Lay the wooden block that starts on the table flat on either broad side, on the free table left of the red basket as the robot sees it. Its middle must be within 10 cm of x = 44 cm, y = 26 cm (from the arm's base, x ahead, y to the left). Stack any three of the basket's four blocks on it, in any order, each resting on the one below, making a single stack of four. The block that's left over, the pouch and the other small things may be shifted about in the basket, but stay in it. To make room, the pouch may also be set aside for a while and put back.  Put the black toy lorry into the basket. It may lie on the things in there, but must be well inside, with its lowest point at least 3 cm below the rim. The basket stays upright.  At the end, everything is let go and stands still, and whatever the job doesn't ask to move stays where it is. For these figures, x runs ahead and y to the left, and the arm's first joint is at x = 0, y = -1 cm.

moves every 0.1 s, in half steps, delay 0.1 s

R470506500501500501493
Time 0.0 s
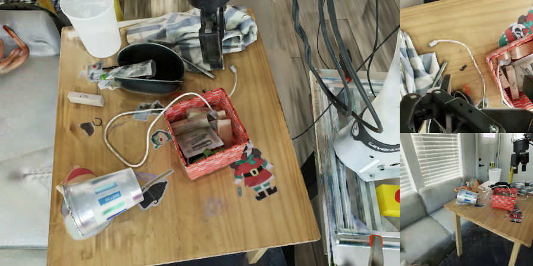C563 R509617347516599496492497400088e616540342

R441510500501502504493
R414514500501502504495
R398516500503502506492
R388518499503504506492
R388518499503504506495
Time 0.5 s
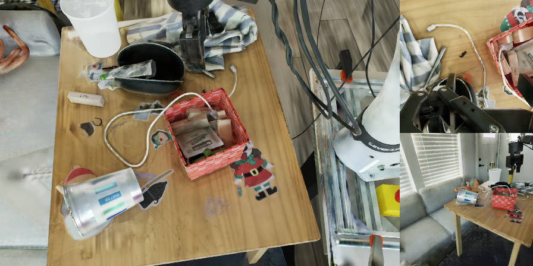C563 R498619348513599496492497400072e609540343

R388516499503504506493
R388514499503506506492
R388512499503506506494
R387512497503506506492
R385512498503504506492
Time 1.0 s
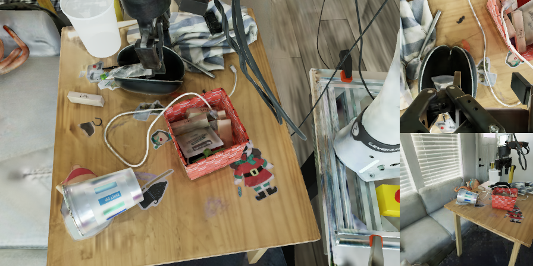C563 R480623348509600497490498400062e593542343

R387514497504504504495
R385514498504506504493
R385516498504506504493
R387516500504506507493
R387520500504504507491
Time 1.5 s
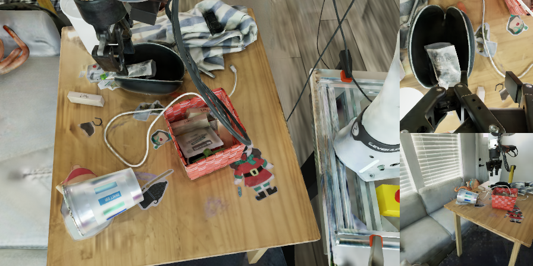C563 R462626348506600497489498401050e578547344

R388524501505504509492
R399524502505504506495
R406536501505504506495
R416542503507504505495
R425544503507504505495
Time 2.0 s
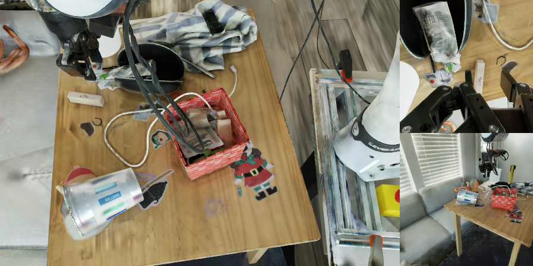C563 R447632347502600497488498401036e565553344

R440542503506504503494
R455538503506504503494
R466532504506504503500
R474524504506504503500
R479518503506502503500
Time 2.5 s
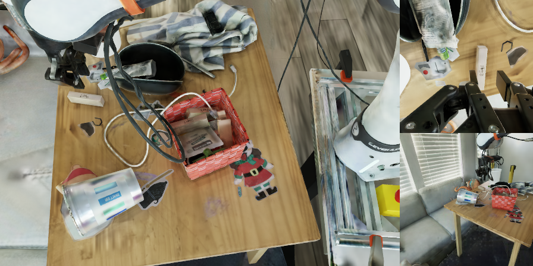C563 R440640348502600498487498401030e559558344

R481516503
R483516502
R484516503
R484516503
R487512504
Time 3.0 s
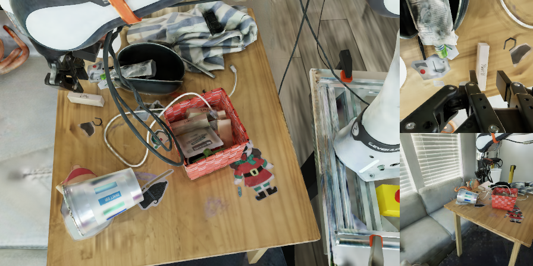C563 R438643348501600498487498401030e557559344

R487506504
R490502504
R490498504
R490498504
R490498504
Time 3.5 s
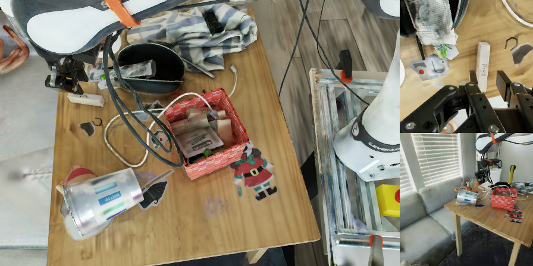C563 R438644348501600498487499401030e556560344

R491500502
R493500501
R496502501
hold
hold
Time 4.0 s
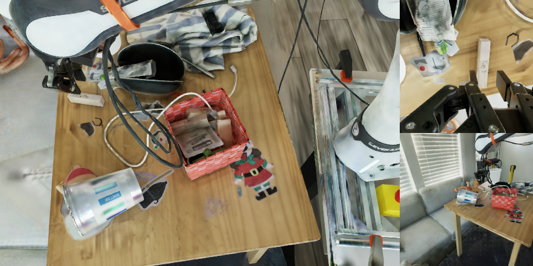C563 R437644348500600500487500401030e556560344

hold
hold
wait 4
R503518497
R504532496
R504542496500502500500
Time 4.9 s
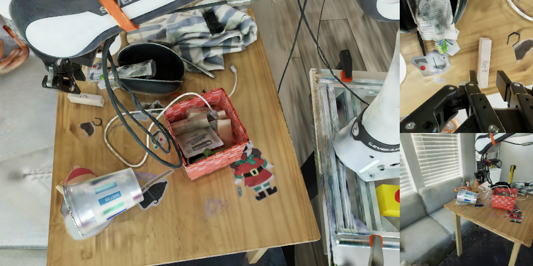C563 R436645348500600500486500401030e555561344

R507546496
R509536498
R510528496
R510522499
R510522499
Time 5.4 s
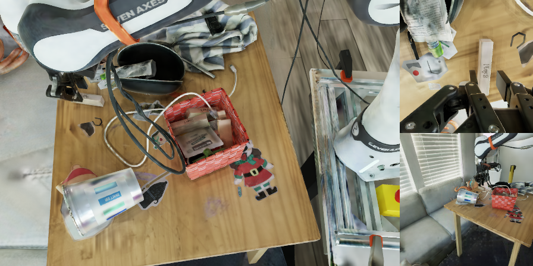C563 R436651347500600500486500401030e554562343

R511522501
R511524501
R511524501
R510518499
R510512499
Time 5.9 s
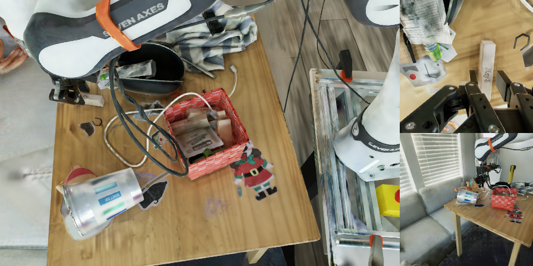C563 R436654347500600500486500401030e553563343

R510508499
R510504499
R510504499500500500470
R510504499500500500470
R510500499500500500473
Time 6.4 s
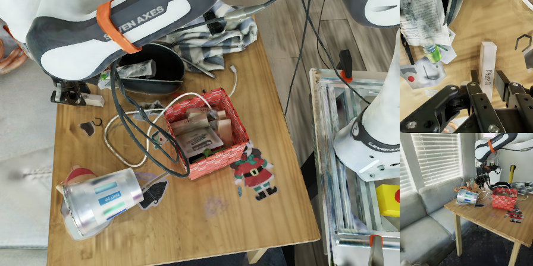C563 R436656347500600500486500401023e553563343

R510498499500500500483
R508496500500500500486
R508496500499500499486
R506496500500500500486
R503496500
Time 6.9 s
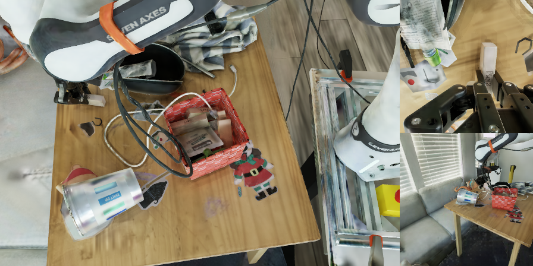C563 R437656347500600500486500401015e554562343

hold
hold
hold
hold
hold
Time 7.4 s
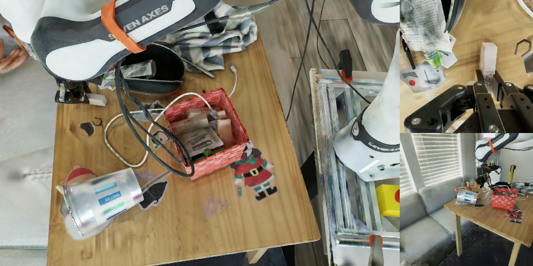C563 R437655347500600500486500401015e555561343

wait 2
R505470493503498500490
R512438486506496500490
R530414468511492501490
R548398451514490501490
R564410440517490498490
R576428434517488498490
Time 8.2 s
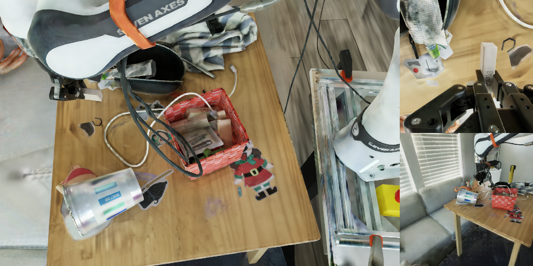C563 R440642342497600507490507401015e560557341

R580446436517488495490
R565468455513492496490
R566472457513492496490
R566472457514492498490
R571466447516490497490
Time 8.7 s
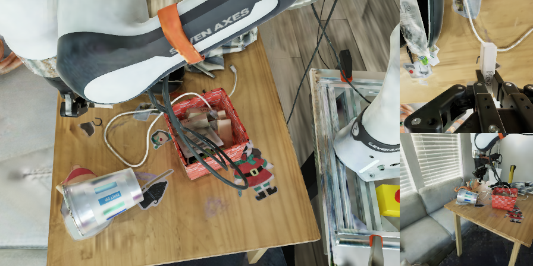C563 R449634331495599516497516401015e571550337

R560470456513492496490
R563472451516492497490
R566474451517492498490
R572476443520490498490
R559482455514492498490
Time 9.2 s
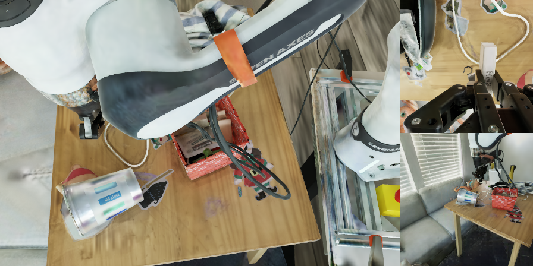C563 R458630322493597524502524403015e578547335

R563484454517490498490
R563486454520490498490
R571488447523488498490
R559490455517492498490
R559490452517490498490
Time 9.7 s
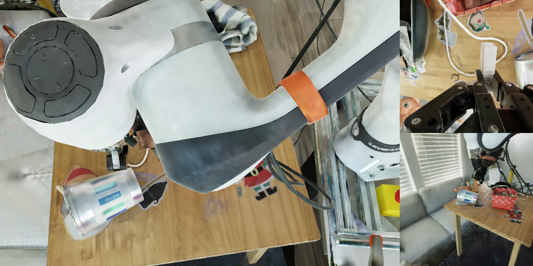C563 R469628311490594534509535407015e585544333

R562490452518490500490
R568492447521488500490
R557492456518492500490
R558494453518492500490
R559494452521490500490
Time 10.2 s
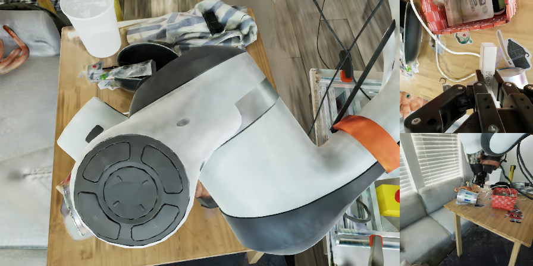C563 R479628300486589543515545412015e589543331

R564496445524488500490
R549496459518492500490
R549508459518492500490
R547518460520490501490
R544524463520490501490
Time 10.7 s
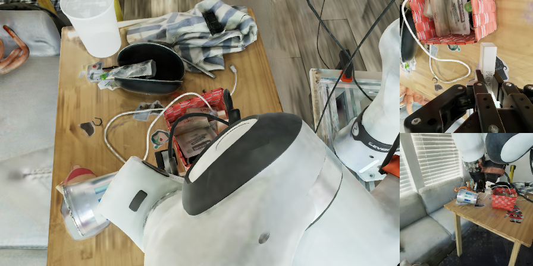C563 R489629290481584551521554419015e591543329

R543542458521490500490
R539554460520492498490
R530560465518494500490
R518544475514496498490
R512538481511498498490
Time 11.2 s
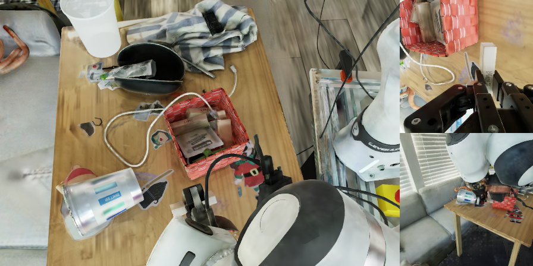C563 R498639283475577559526564427015e591544325

R508530482511498498490
R508528482510498499490
R508526482510498499490
R508524485509498498490
R506518486509500498490
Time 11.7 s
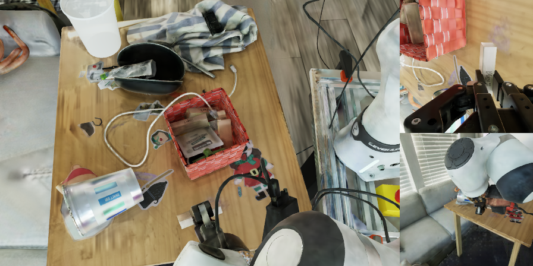C563 R500645280473575561527567431015e588545323

R505516488509500498490
R502514487507500499490
R504514486507500499490
R503512489506500497490
R502506490506502497490
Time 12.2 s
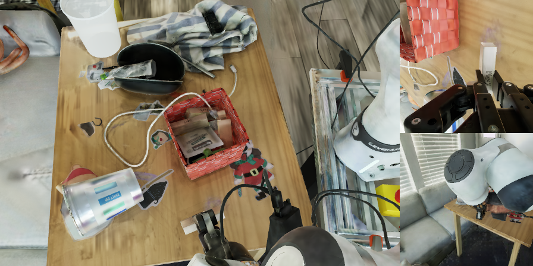C563 R501648279472573562528568433015e587546321

R499502493506502497490
R497498494
R497498494
R497496494
R496496493
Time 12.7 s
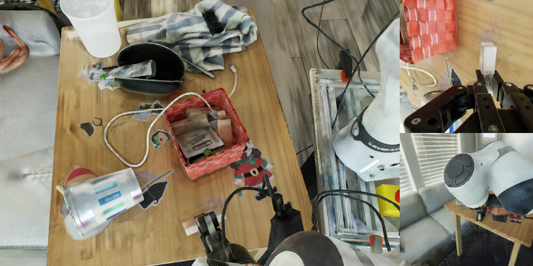C563 R502649279473572564529569434015e586546321

R495498491
R493498493
R496500496
hold
hold
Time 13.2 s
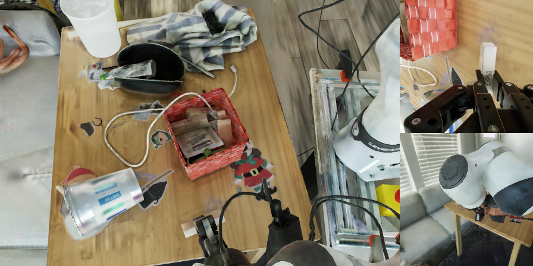C563 R501649278474572564528570434015e584547319

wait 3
R501508501497500500490
R503516500
R503522500
R503528500494502500490
R503530500
R501532499
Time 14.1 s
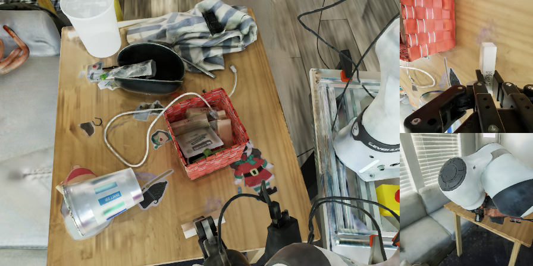C563 R501650278475572565528570434015e583548319

R501532499
R500530500
R500524500
R499518501
R499514501496498501514
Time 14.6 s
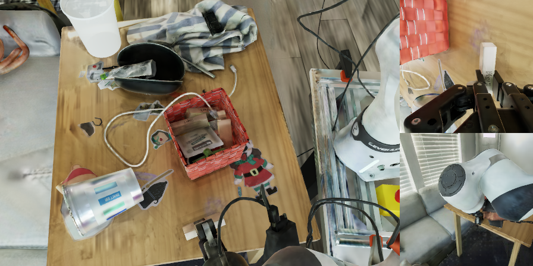C563 R501653277475572565528569434015e582548318

R499512501496498501510
R498510504496498501510
R498506507
R500504506
R503504503
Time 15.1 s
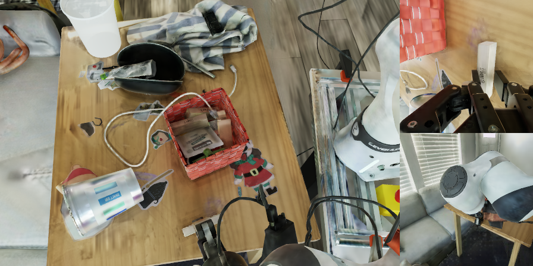C563 R501654278474573564528569433025e582548318

R504502502
R504500502
R504500502
hold
hold
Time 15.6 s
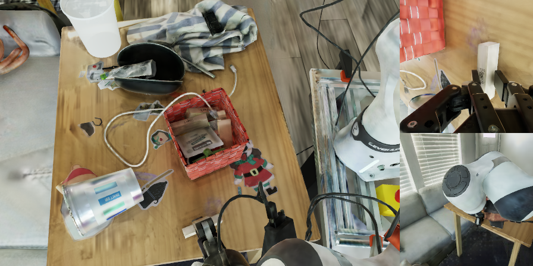C563 R501655278474573563528568432025e583548319

hold
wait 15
R507484483
R512472468
R518458457
R519448453
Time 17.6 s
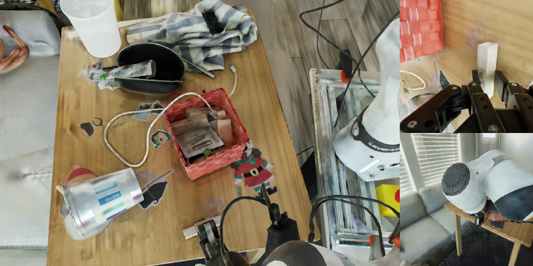C563 R502653276474574562528567432025e584547319

R508426488486502499500
R497406524470504497500
R485392564458504495500
R476386589451502496500
R479412605456500499500
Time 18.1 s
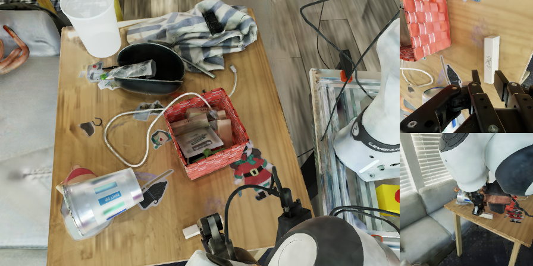C563 R501637277479584549525553419025e593544326

R486442607465498500500
R494474592474496502500
R493498587479494500500
R489512586480494499500
R487516590480494499500
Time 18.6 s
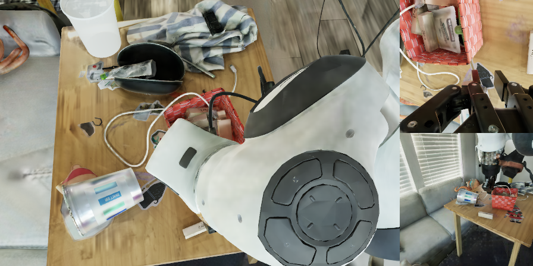C563 R498628295479592533523537410025e609540338

R482514594480494499500
R482512597480494499500
R482510594480494499500
R484516587483496499500
R485520576484494501500
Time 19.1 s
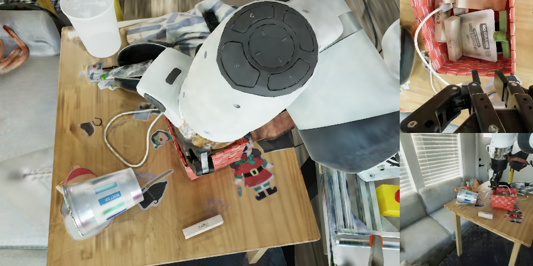C563 R494629311480595523522527406025e615540343

R488524562487494501500
R491522543492494500500
R494526529496494501500
R495526521499492501500
R495528515499492501500
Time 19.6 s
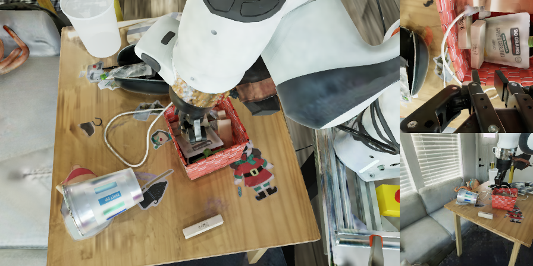C563 R492633322480597516521521404025e616540345

R495526515500492500500
R493524517500494500500
R491522517500494500500
R488522516501494501500
R488524516501492501500
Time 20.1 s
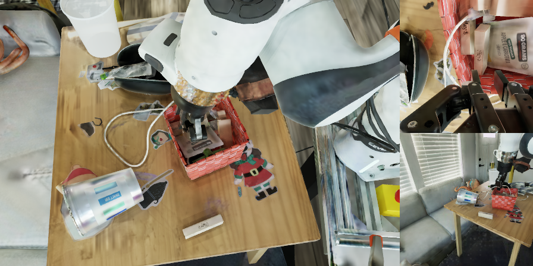C563 R492636324480597515521520404025e616540345

R488520514503492500500
R488516511503492500500
R488512508503494500500
R487510506503494500500
R487510506503494500500
R487510506503494500500
R490510507503494500500
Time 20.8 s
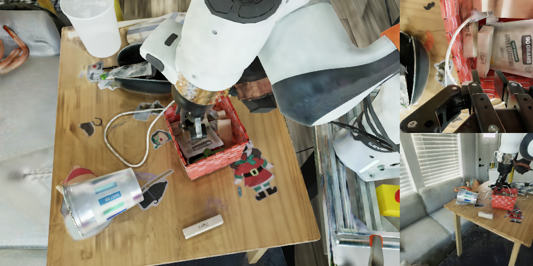C563 R492638325480597515522519404025e616540345

R491508505
R494504503
hold
hold
R500496500
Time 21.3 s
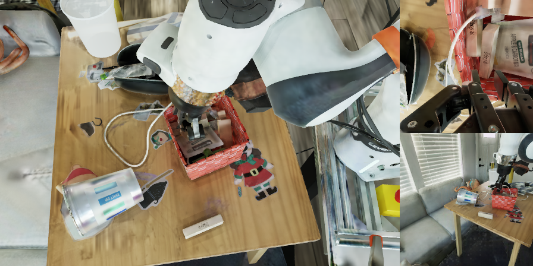C563 R491639326480597516524520405025e615540345

R499496499
R500496497
R500496497
R500496497
R500496497
R501496499
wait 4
R506468492497498497500
R511436482496496493500
R518424457492494488500
R525424432489494485500
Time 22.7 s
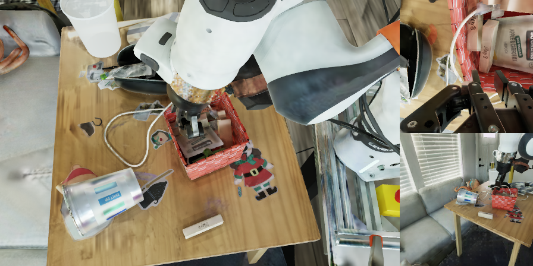C563 R491633324480597515526520405025e615540345

R529452412488494484500
R529478401491492484500
R529498395491492484500
R521508422494496487500
R518512422492498485500
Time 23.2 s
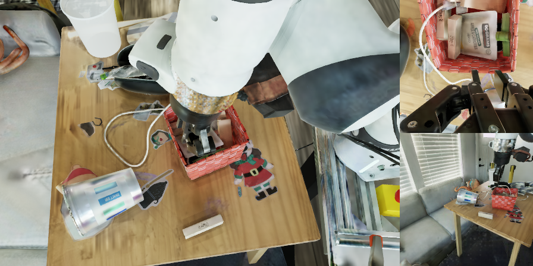C563 R495626310484598510531514406025e616540346

R517512417492500485500
R519510405492500483500
R515508421495500486500
R514514417494500484506
R516520413492500485506
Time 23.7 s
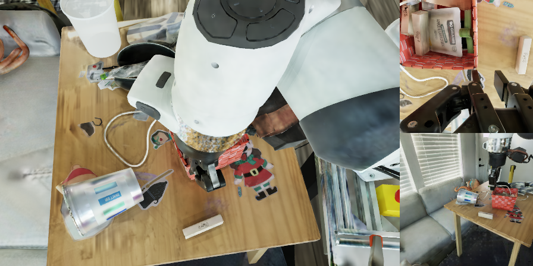C563 R498626297489599506536510407026e612540343

R517524414491500484500
R520542417494500484500
R518554427494502484500
R514558441495502486500
R508558455493504490500
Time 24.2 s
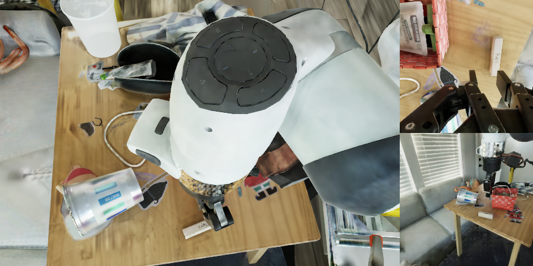C563 R502632284496600503539505408031e607540340

R502554463493504493500
R501548472493504495500
R504544475493504495500
R507540478493504495500
R508538479494504497500
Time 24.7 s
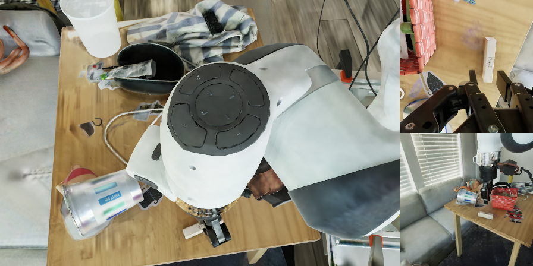C563 R501639281498600502540503408031e603540338

R509536481494504497500
R509536481494504497500
R509536481494504497500
R509530483494504497500
R508524485494504497500
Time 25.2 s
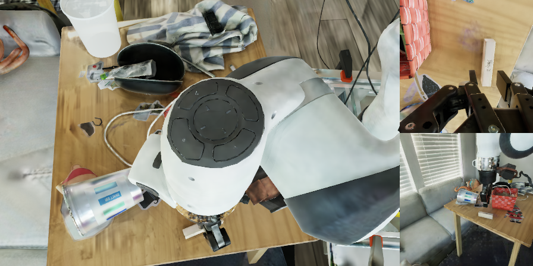C563 R501642280499600502540503409031e602541337

R508520485494504497500
R508516485494504497500
R508516485494504497500
R508516485494504497500
R506514489496504498500
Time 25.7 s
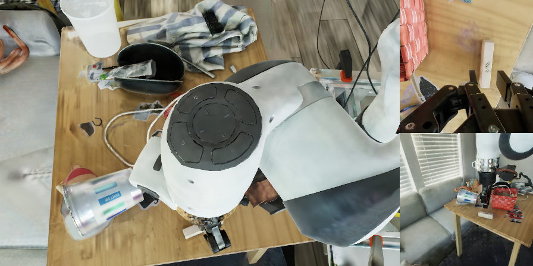C563 R502643279499600501540501408031e601541337

R503512494
R500506500
hold
R498498504
R497498503
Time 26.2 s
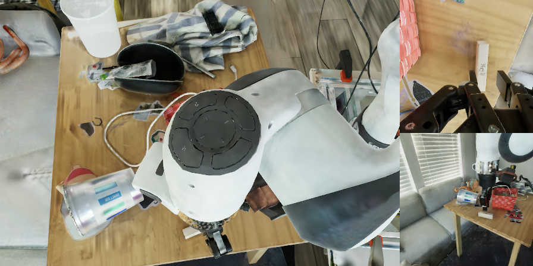C563 R502645278500600500539500408031e601541336

R499498501
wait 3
R500512500
R500526500
R500536500
R501538499
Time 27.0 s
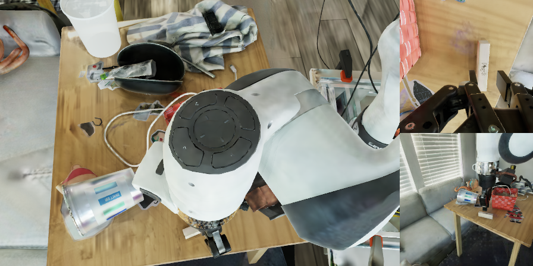C563 R502646278499600500538500408031e600541336

R500532500
R500526500
R499522501
R499522501
R499522501
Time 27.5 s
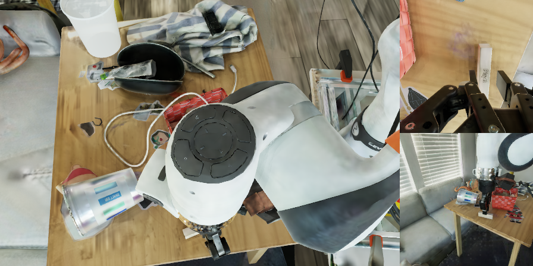C563 R502651278500600499538500408031e599541335

R499524501
R499518501
R499512501
R499508501
R499506501
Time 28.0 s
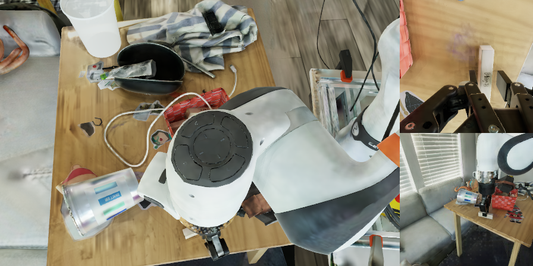C563 R502654278500600499538499408031e597541335

R499504501
hold
R499502501501498499469
R499500501501498499469
R499500501500498500473
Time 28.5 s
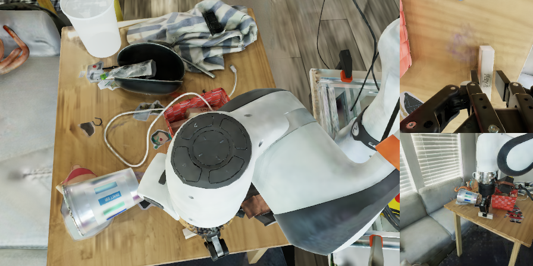C563 R502654278500600499538499408023e597541335

R499498501500498500482
R499498501500498500486
R499498501500498500486
R499498501500498500486
hold
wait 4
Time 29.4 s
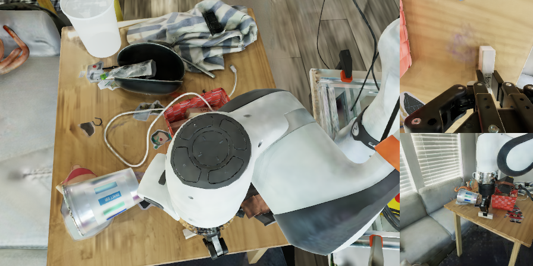C563 R502654278500600499539499408015e597541335

hold
hold
hold
R500492500517502507490
R500486500530502513490
R504484496543504518490
